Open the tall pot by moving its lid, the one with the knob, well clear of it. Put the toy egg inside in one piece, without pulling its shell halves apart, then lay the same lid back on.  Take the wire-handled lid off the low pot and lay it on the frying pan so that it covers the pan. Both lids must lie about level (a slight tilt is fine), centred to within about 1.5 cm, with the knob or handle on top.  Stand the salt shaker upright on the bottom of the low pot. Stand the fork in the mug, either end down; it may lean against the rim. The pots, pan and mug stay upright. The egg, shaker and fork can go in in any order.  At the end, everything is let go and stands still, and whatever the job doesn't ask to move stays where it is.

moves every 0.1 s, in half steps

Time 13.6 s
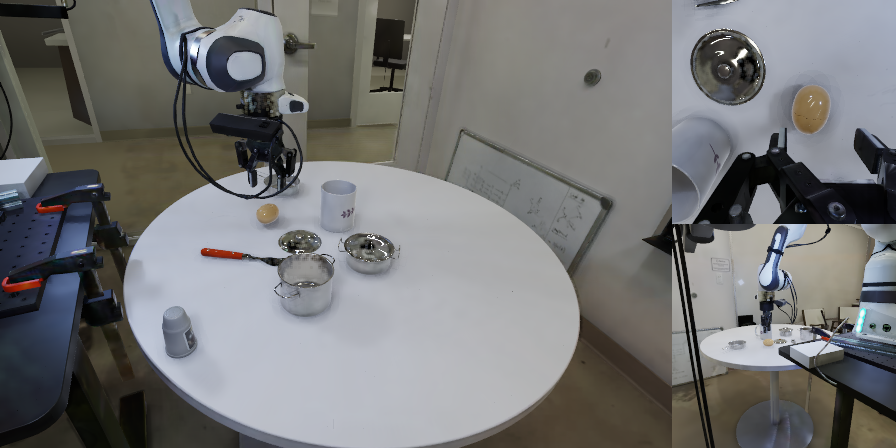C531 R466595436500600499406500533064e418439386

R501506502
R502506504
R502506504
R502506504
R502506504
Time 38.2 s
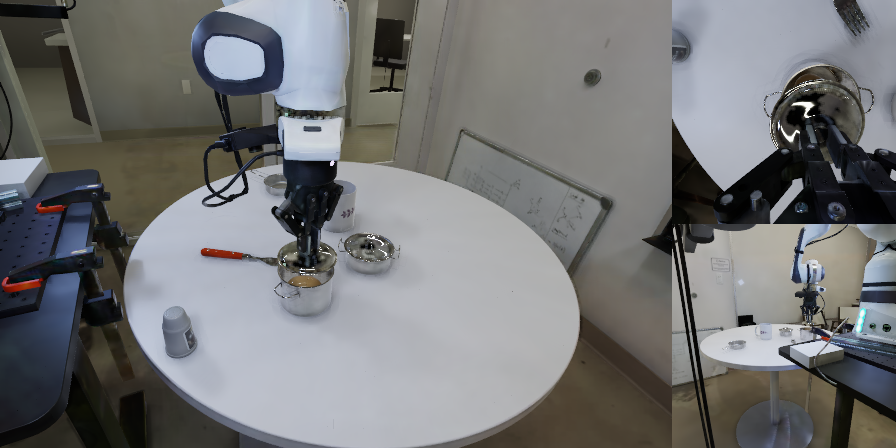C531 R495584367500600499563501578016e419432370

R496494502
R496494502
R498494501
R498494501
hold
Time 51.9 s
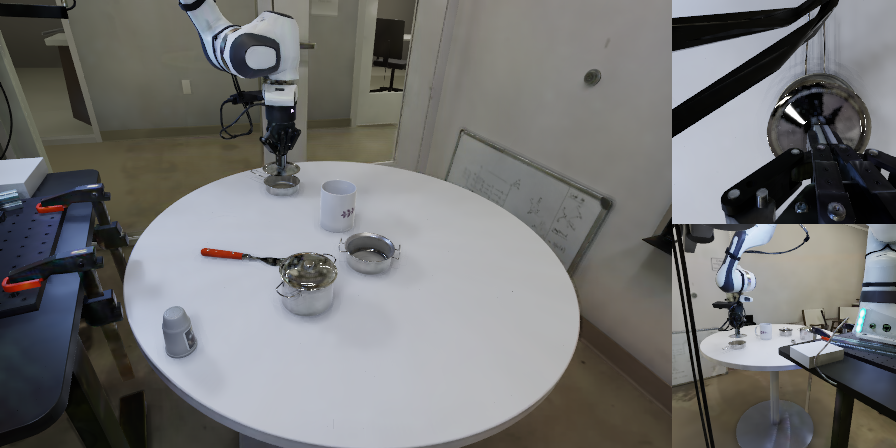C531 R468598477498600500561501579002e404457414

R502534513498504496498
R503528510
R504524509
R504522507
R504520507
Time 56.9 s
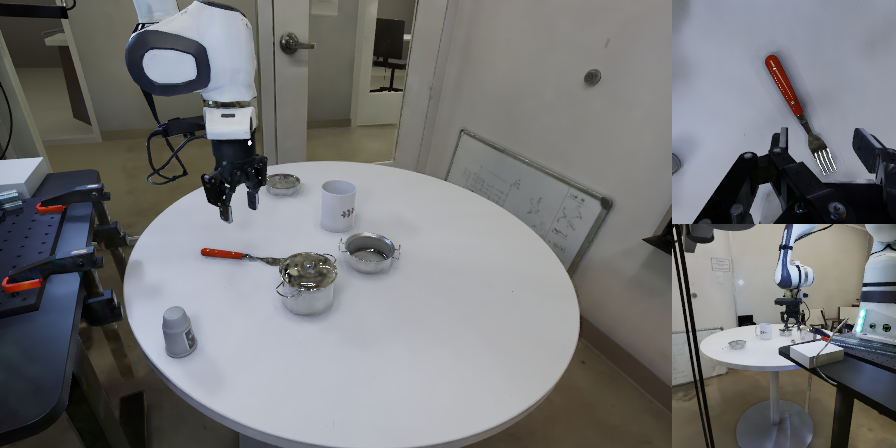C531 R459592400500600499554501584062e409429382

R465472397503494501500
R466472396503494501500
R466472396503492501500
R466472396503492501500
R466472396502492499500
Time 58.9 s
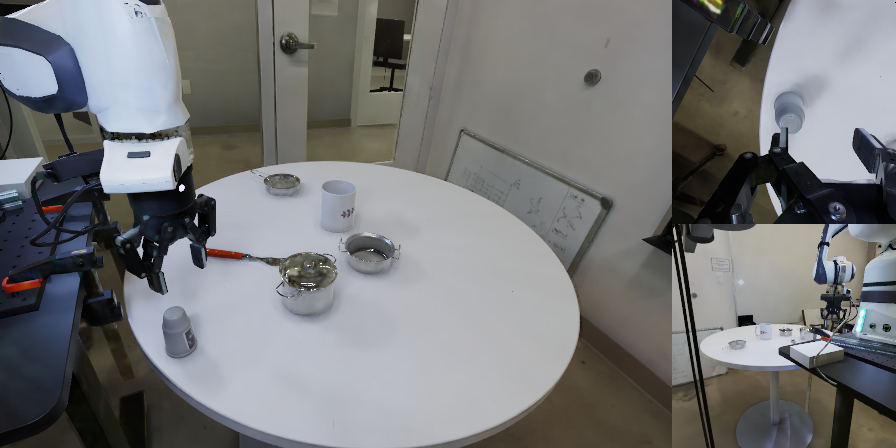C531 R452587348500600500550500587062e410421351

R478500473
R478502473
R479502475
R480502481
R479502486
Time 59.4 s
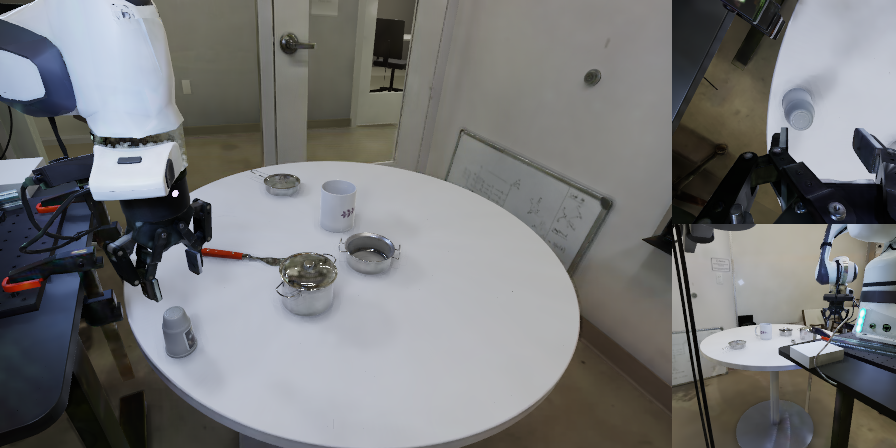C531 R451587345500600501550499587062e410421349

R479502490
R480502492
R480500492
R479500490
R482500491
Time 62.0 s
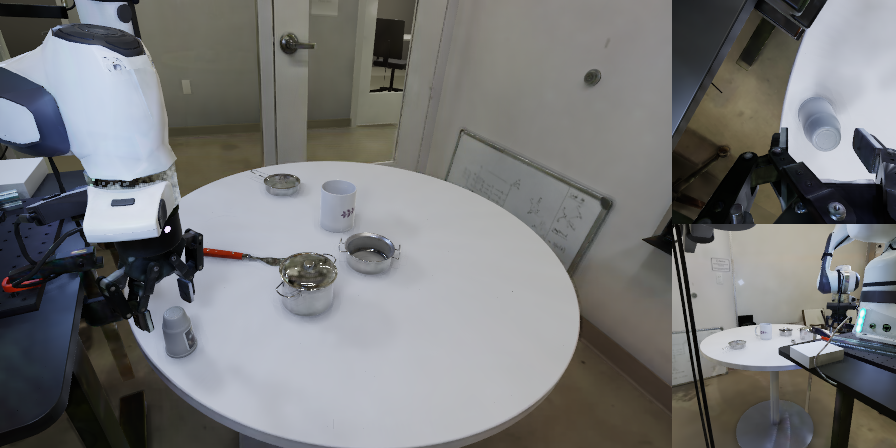C531 R448598341500600499549501587062e421430346

R515566508
R515548508
R513532509
R513522509
R512518510502500499460
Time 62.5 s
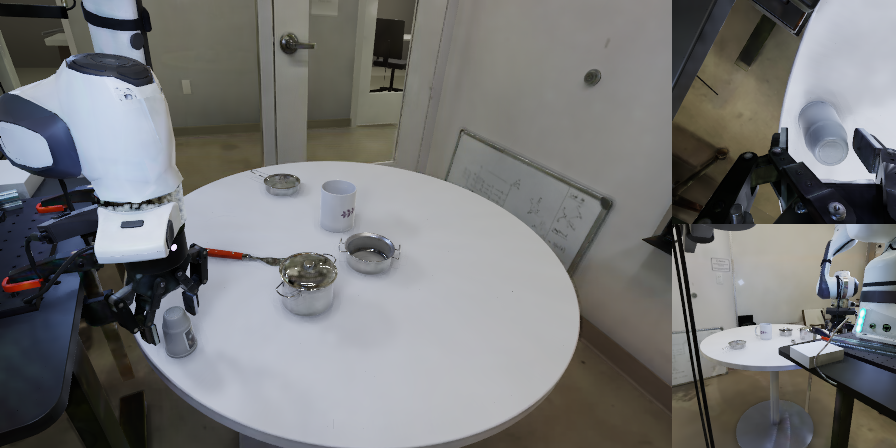C531 R449603341499600499549501587062e426436345

R509518509502500499460
R505514506502498499460
R502508504502500499460
R500504500500500500461
R498498501501500502463
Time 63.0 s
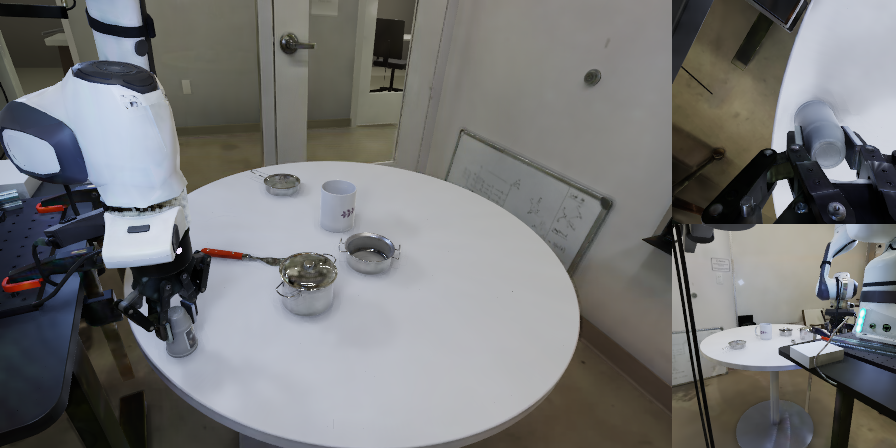C531 R450605342500600500548500588037e427437344

R492474502501500502463
R487448502501500502463
R495406509
R501364515501496502490
R520352532
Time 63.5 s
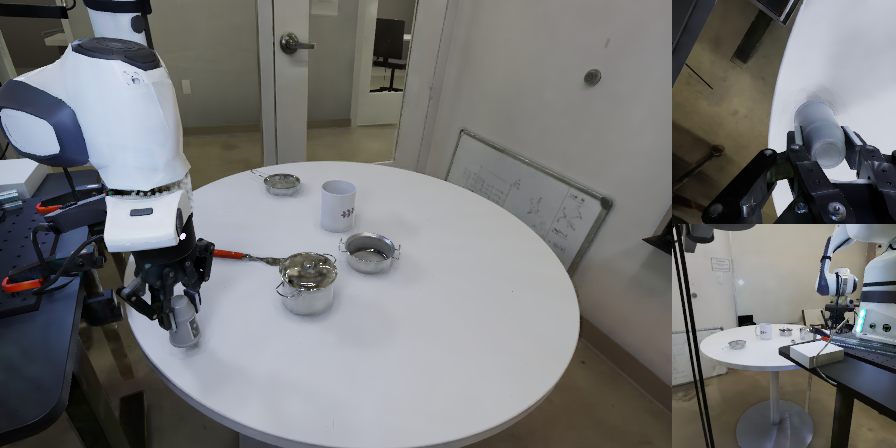C531 R453598342500600500547500588037e421431346

R533354548499494503490
R541384565
R542414571501500502490
R546446571502500504490
R552466564
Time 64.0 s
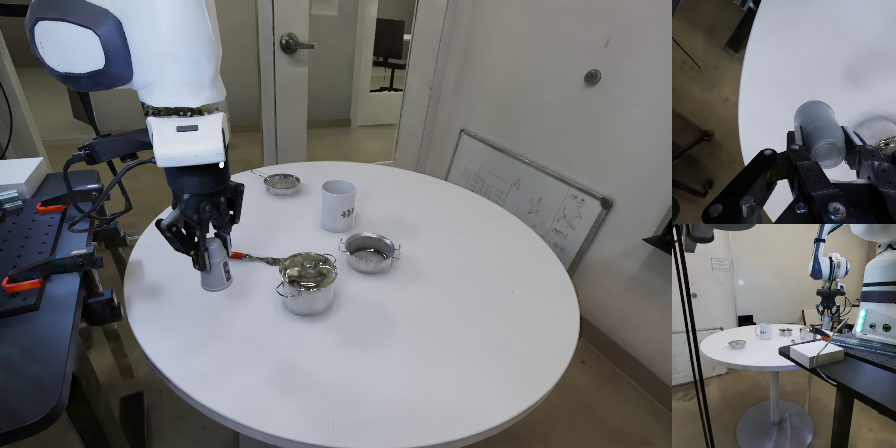C531 R464581353502600500542499591037e407420355

R558478558500500504490
R562484558
R565490559498500505490
R568496560
R568496560498500505490
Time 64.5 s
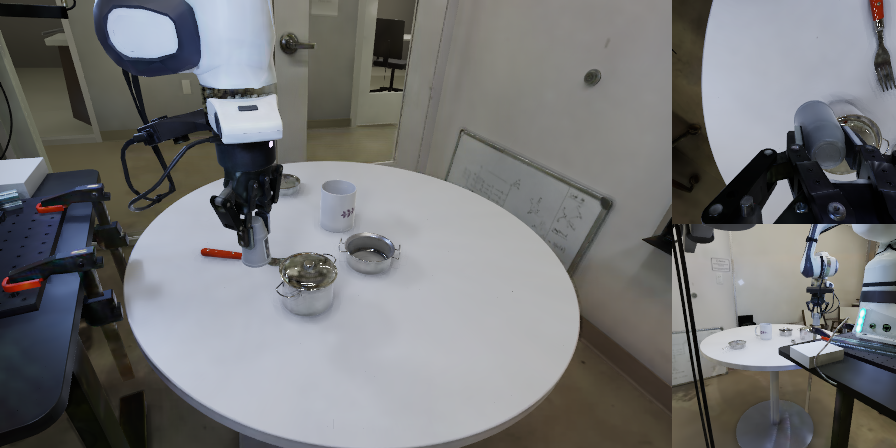C531 R477578364502600501540498592037e409421359

R570498561498500505490
R570496561498500505490
R570496564498500505490
R570494566497500504490
R570494568497498504490
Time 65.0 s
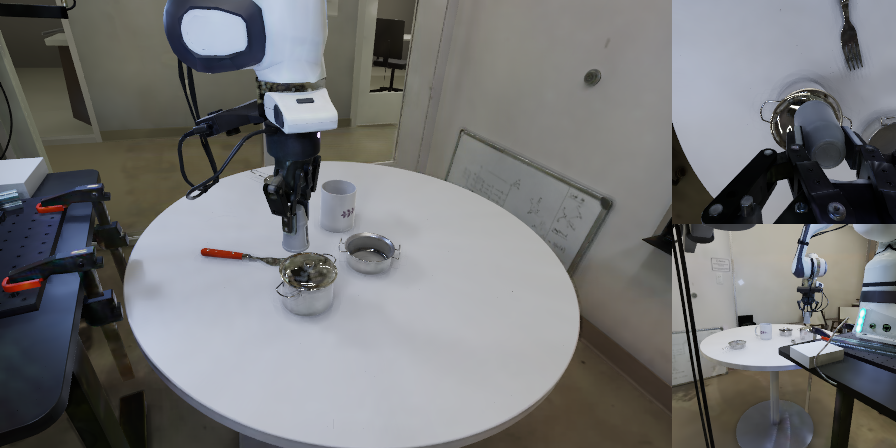C531 R491578374502600501537498593037e414426363

R570494568
R570494568498500505490
R570494568498500505490
R570496570498500505490
R570500570496498506490
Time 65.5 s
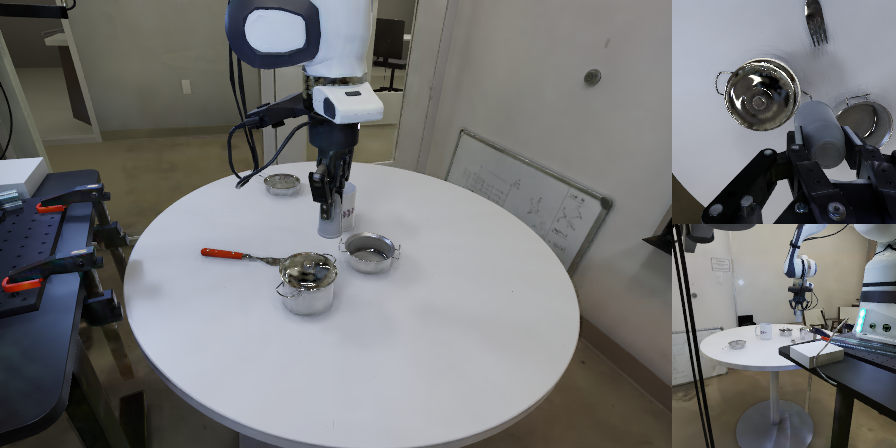C531 R504577384502600501534498594037e420432368

R571504572496498506490
R569512573
R569520571497500504490
R564536566
R557548561
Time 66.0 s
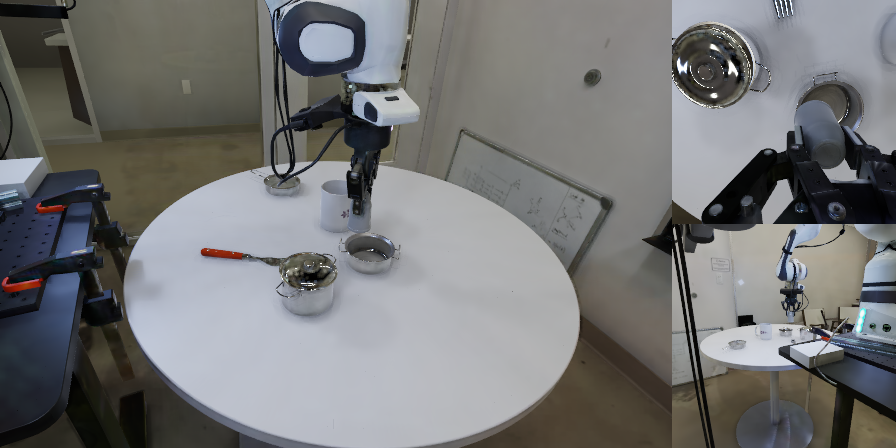C531 R516580394501600501531498595037e426441372

R543564550
R532574542
R519554533
R511544526
R507536523
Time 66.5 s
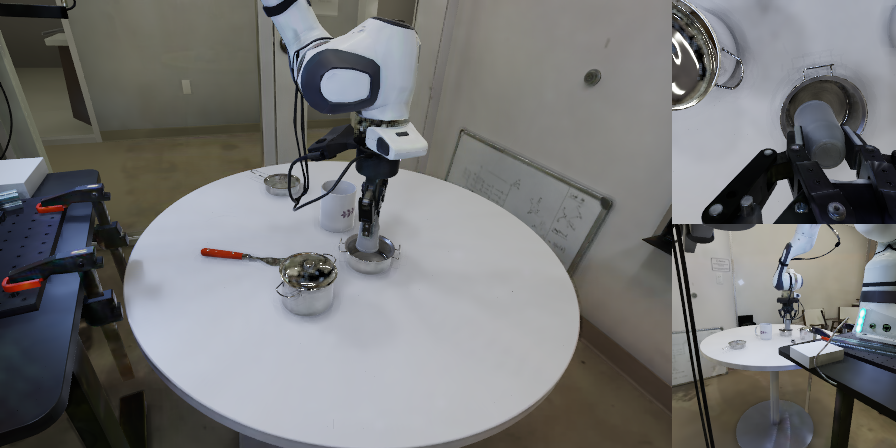C531 R522595398500600500531500595037e434455376

R504532522
R503530521
R503526521
R503512521
R504508522
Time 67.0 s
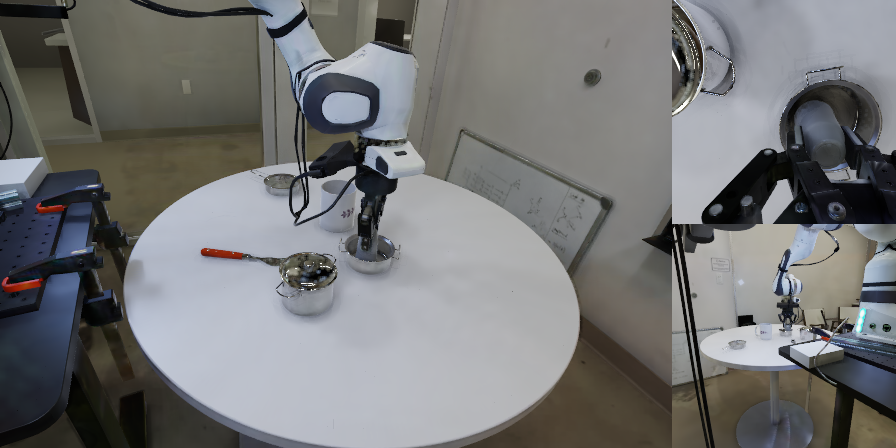C531 R522602398499600499530501595037e436460377

R503504523
R502504521
R502506521
R501506520
R501504520
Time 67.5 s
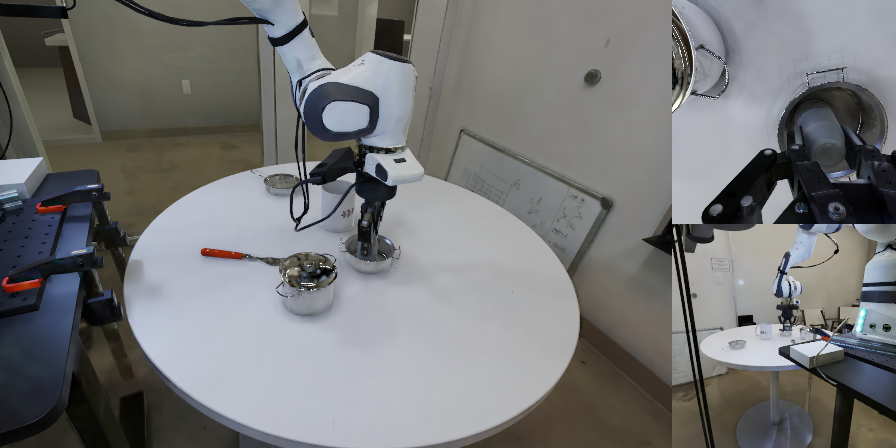C531 R522605398500600499530501595037e437462377

R501500520
R499500521
R499500521
R498500519
R498500519
R497500517
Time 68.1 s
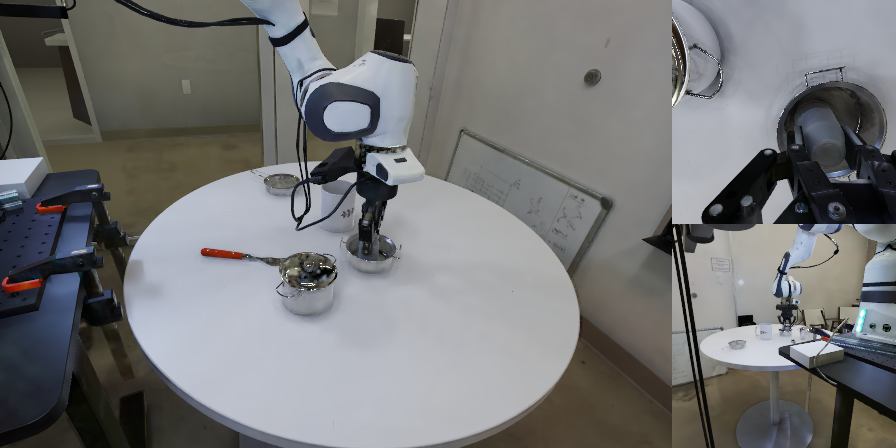C531 R523605399500600500532500595037e437463377

R496500515
R496500511
R495500507
R494500505
R496500504
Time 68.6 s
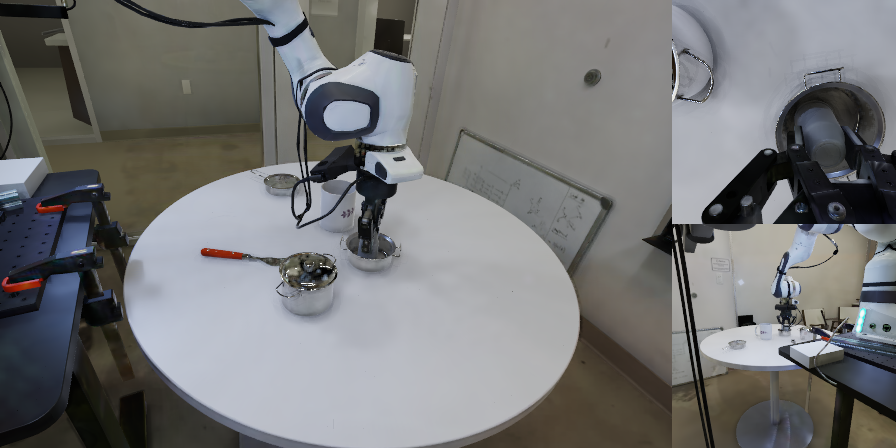C531 R523605401500600500532500595037e437463377

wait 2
R498500496
R497500495
R497500495
R497500495
R497500495
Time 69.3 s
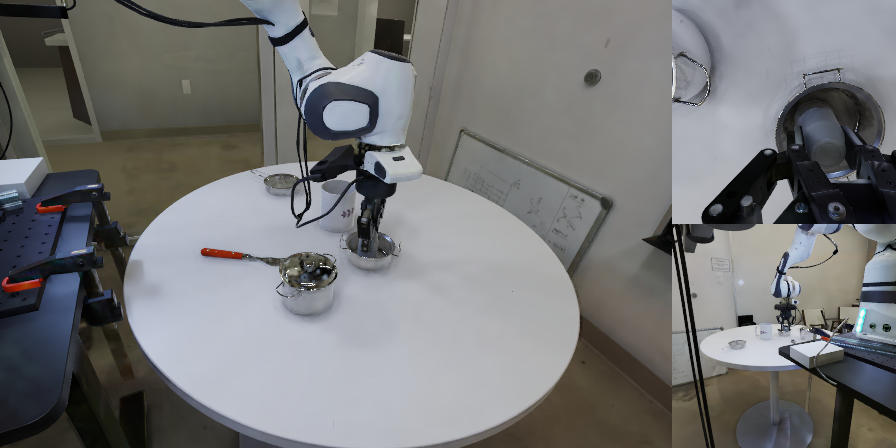C531 R523605401500600500533500594037e436463378

R497500495
R497500495
R497500495
R497500495
R497500495
R497498495498498501517
R498494496498498501517
R498494496498498501517
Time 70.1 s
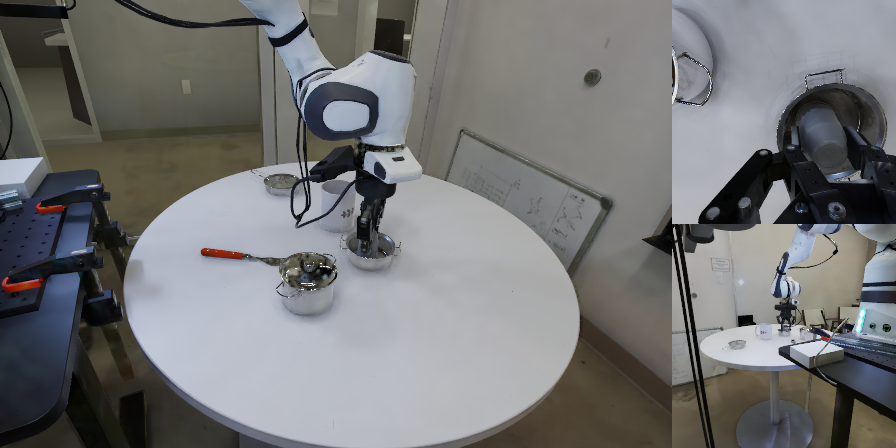C531 R522605400500600500533501594048e436463378

R499490498500498500511
R498464501
R496438502
R494410501
R489388501
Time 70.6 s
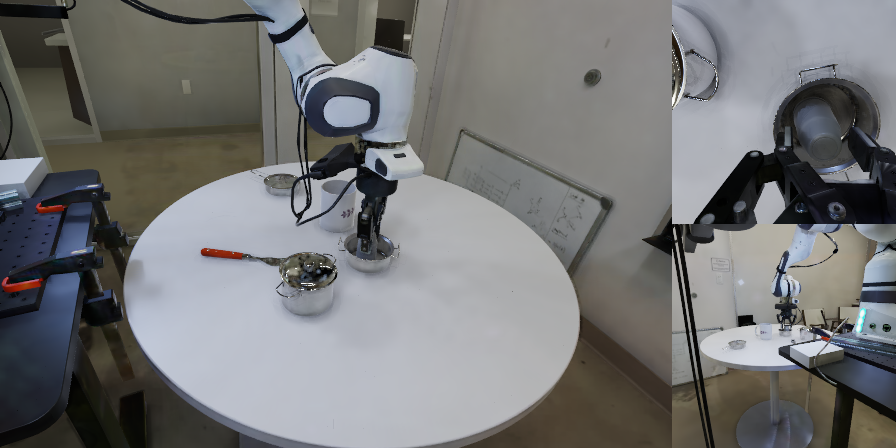C531 R523602400500600499533501594054e435461378

R458400501501496502500
R428420500501492502500
R403448499501488502484
R392464498500486500484
R394470497501484497486
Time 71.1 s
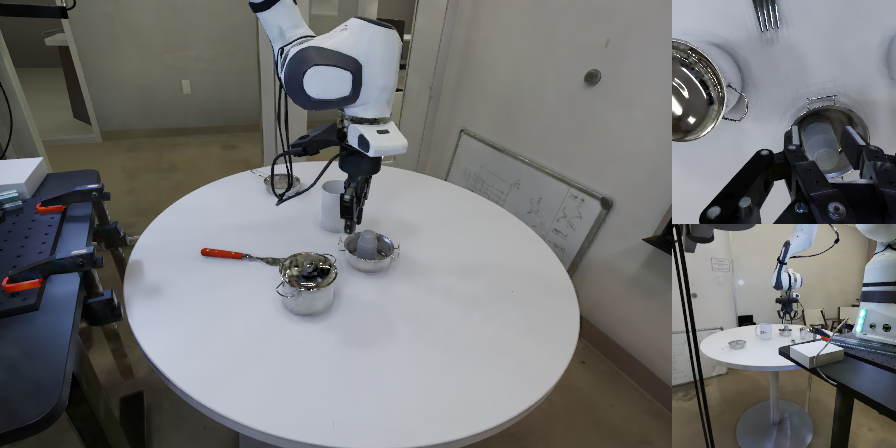C531 R514594400498600499531502595042e431451378

R394472499502484495500
R397470500502484495500
R400468501504484494500
R401466502504482496500
R402466504504482496500
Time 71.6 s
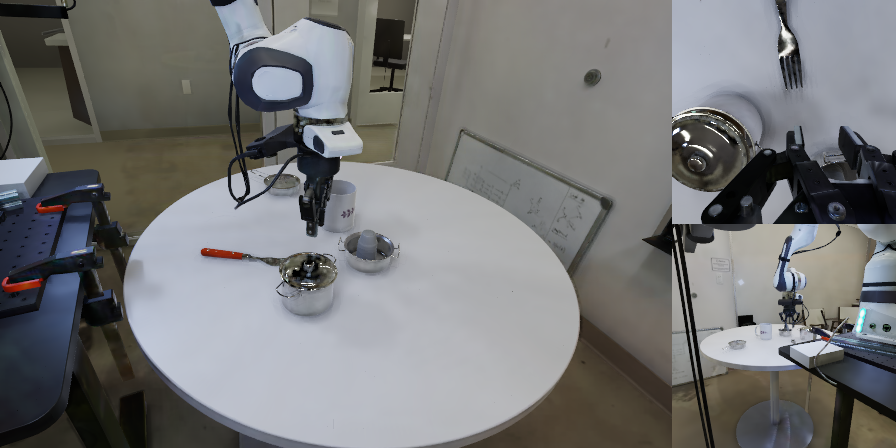C531 R494596399497600498525502597038e425442378

R402468504504482496500
R402468506504482494500
R403468508504482494500
R403470508504482494500
R406470509504480496500
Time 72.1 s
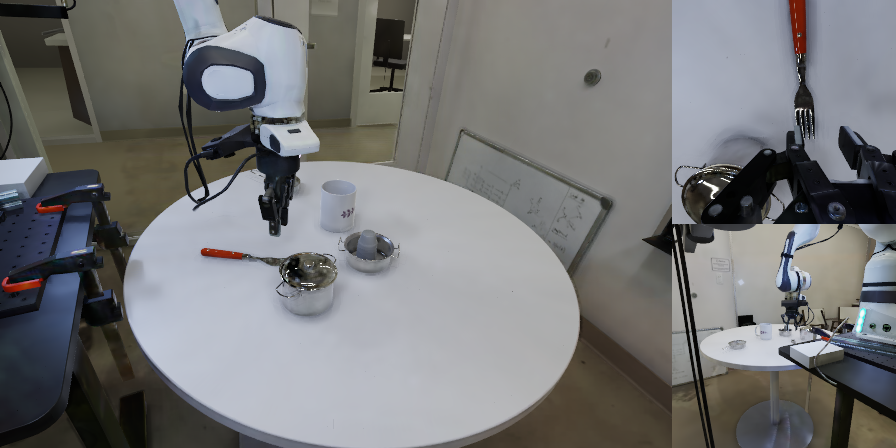C531 R476596398497600498518502598038e419436379

R408470508504480496500
R435468508504484496500
R442470509504486494500
R450472511505486493500
R450474511505488493500
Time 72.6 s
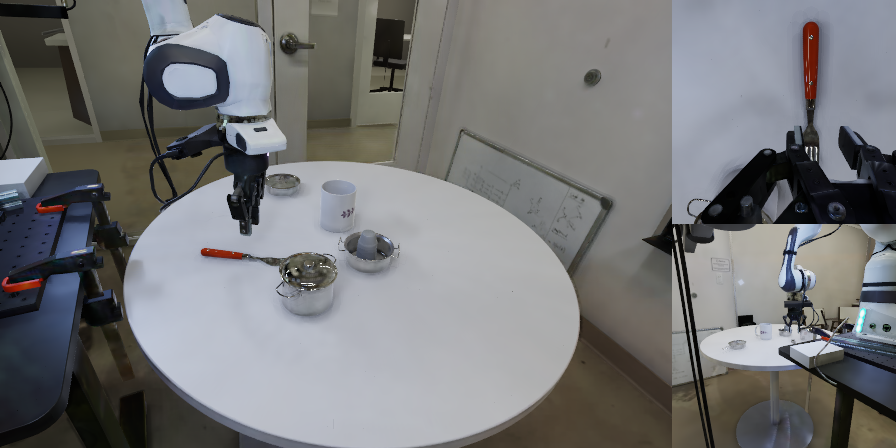C531 R465596398497600498514503599038e416433379

R461474512504488494500
R469478513504490496500
R476480514504492496500
R480482514505494493500
R481484516505494493500
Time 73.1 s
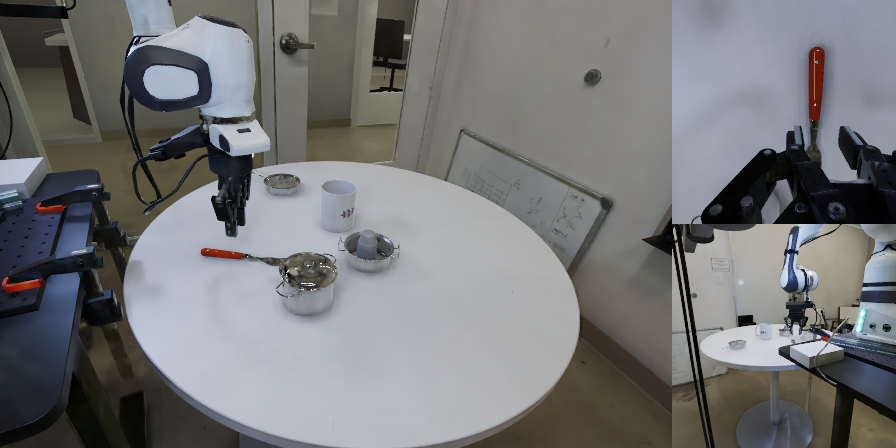C531 R458597397497600497511503599038e415432379

R481486516506494495500
R482486518504494496500
R485486519504496496500
R489486519506496495500
R494486519506496495500
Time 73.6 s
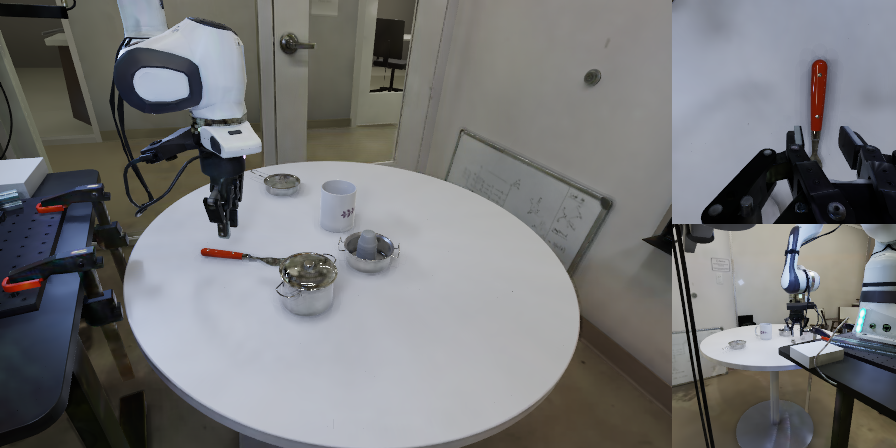C531 R454598397497600497510503599038e414432380

R496484520506498495500
R500484518506498495500
R503484519506498495500
R503484519504498496500
R503484519504498496500
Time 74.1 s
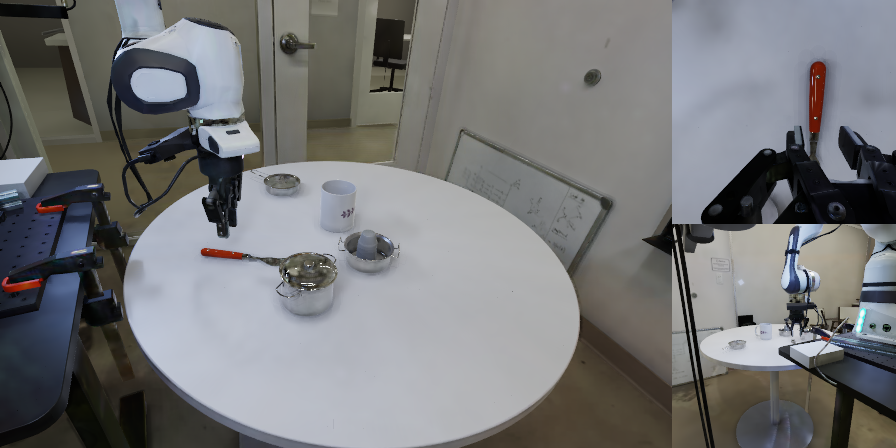C531 R454598398498600498509502600038e414432380

R501484515504498496500
R500486509
R499488503
R499492498
R499496498
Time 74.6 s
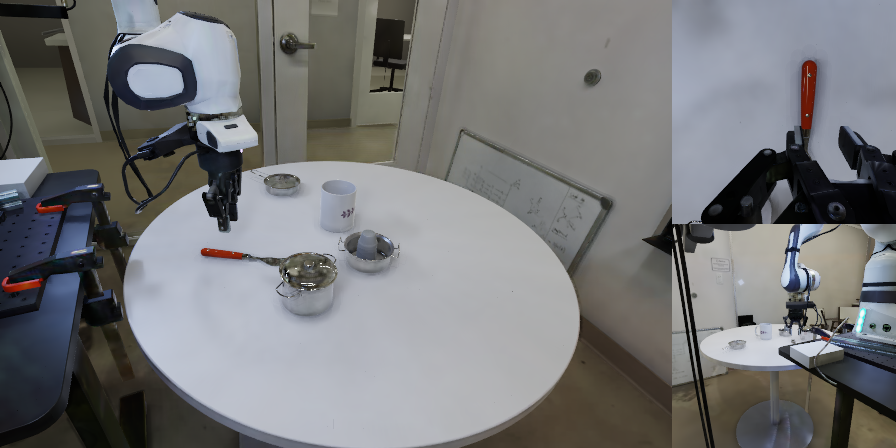C531 R454596399500600500509500600038e413431379

hold
hold
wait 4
R497520499
R495538498
R492558497
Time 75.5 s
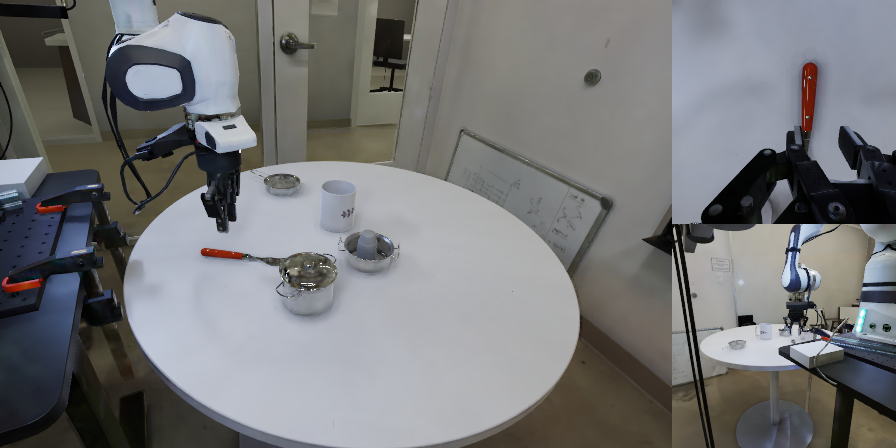C531 R453597399500600500509500600038e414432379

R491576495
R496582496
R502582499
R511578504
R514572506
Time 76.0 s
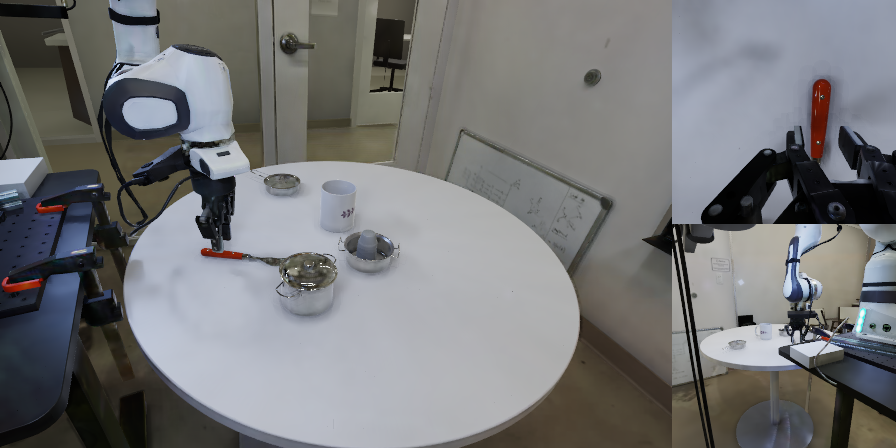C531 R450607398500600500509500600038e421440382

R514554506
R514538506
R513524505
R513516505
R513514503
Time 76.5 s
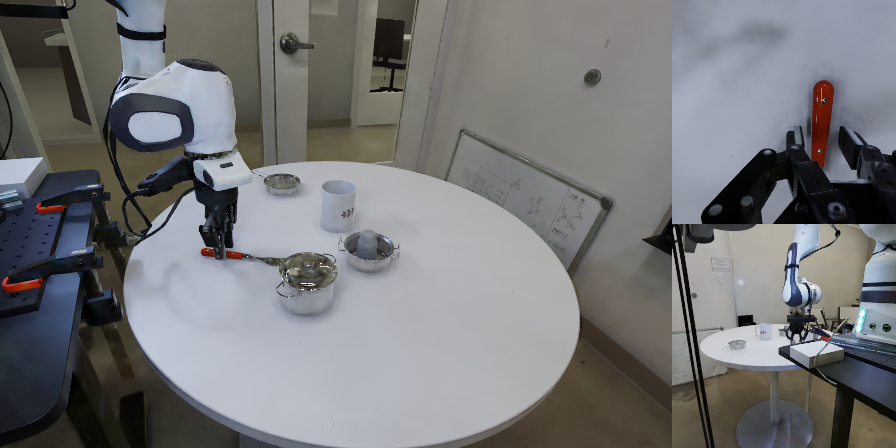C531 R451612398500600500509500600038e423444384

R510514502
R507514501500498500462
R504512500500498500462
R503508501500498500464
R502504499500498500474
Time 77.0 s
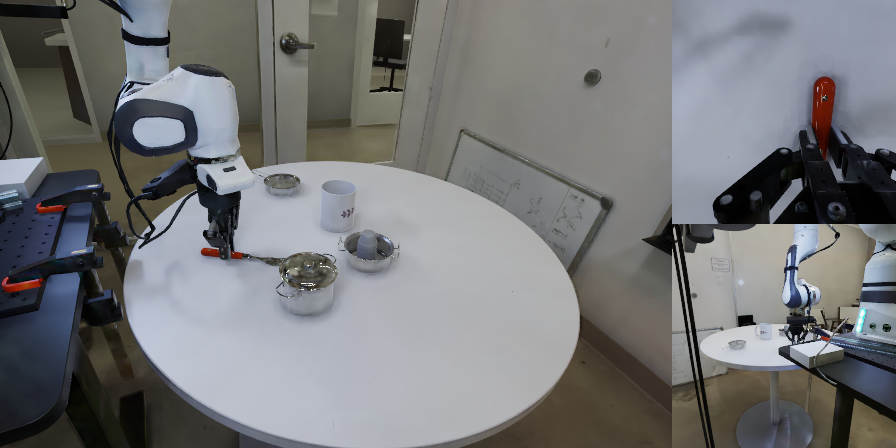C531 R452613399500600500509500600016e424446384

R502500499500498500483
R502500499500498500484
R500500500500498500484
R499500498
hold
hold
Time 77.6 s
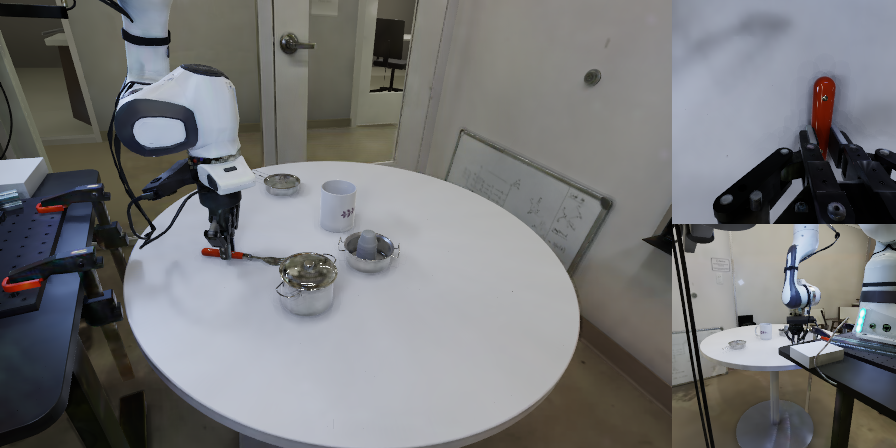C531 R452613399500600500508500600016e424445384

hold
R494474496
R489450492
R501414506501510515490
R512380521503520528490
R532360542506528539490
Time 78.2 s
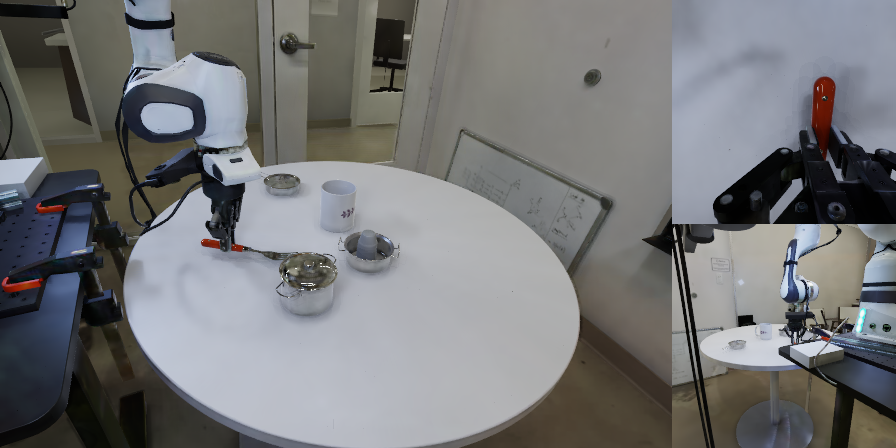C531 R453607400492600501512500599016e422441380

R552354559508534543490
R559362569511536544490
R558378576511536546490
R555394584512538547490
R555402589512538547490
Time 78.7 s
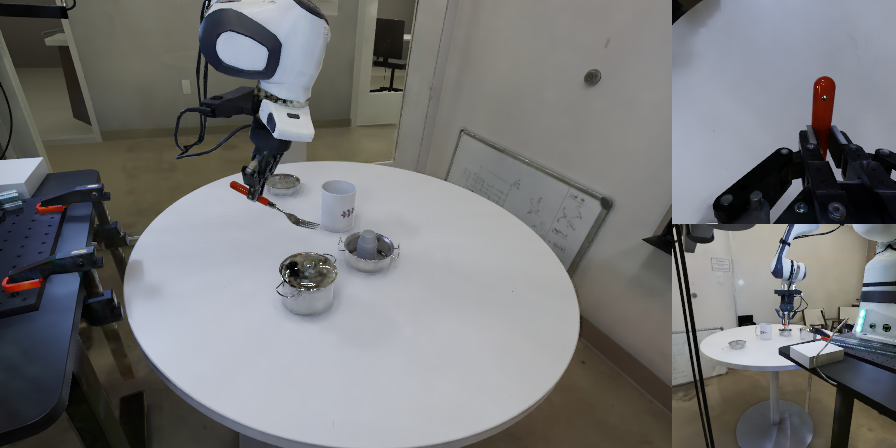C531 R465584412467594512531498595016e419432369

R559406591514538547490
R561412592517536547490
R564414593519536547490
R565414595521536547490
R568414596523536547490
